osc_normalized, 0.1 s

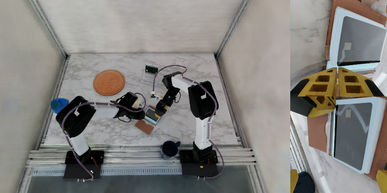R 241 -104 55, -47 43 -77, 69 -36 -63, 92. L 237 -9 15, 10 -62 -77, -36 -75 56, 0. Camera -173 -10 954, 51 -1 -86, -1 -100 1

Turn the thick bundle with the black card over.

[0.000, 0.000, 0.000, 0.000, 0.000, 0.000, -0.99, 0.000, 0.001, -0.003, 0.000, 0.000, 0.000, 1.00]
